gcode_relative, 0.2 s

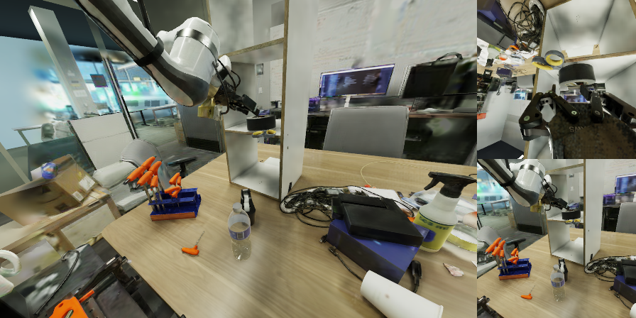R 731 20 402, 73 -36 -58, 40 92 -6, 60. Camera 204 -281 487, 74 54 -41, 56 -83 -8

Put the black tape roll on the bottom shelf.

G91 G1 X-0.7 Y0.4 Z0.2
